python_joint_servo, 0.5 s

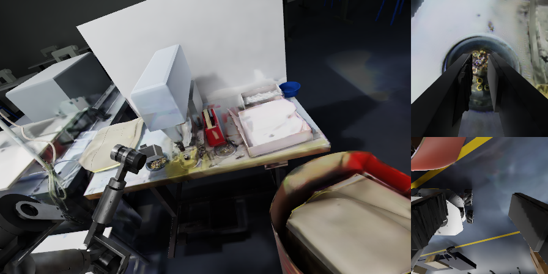R joints 147 -62 -57 -105 21 149 -1, 501 -442 17, -21 2 -98, 0 -100 -2, 72. L joints 40 71 -109 -102 11 90 -40, 703 651 36, 53 38 -76, 59 -81 1, 17. Base. Head 30 44. Camera 329 20 590, 61 49 -62, 42 -86 -28
right.servo_j([2.559, -1.079, -0.994, -1.837, 0.365, 2.595, -0.009])
right.gripper.move(0.072)
left.servo_j([0.695, 1.233, -1.901, -1.783, 0.185, 1.572, -0.698])
left.gripper.move(0.017)
base.move(0.000, 0.000, 0.000)
head.move(0.523, 0.768)

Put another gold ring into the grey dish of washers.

left.servo_j([0.732, 1.274, -1.908, -1.734, 0.209, 1.489, -0.716])
left.gripper.move(0.015)
head.move(0.522, 0.767)
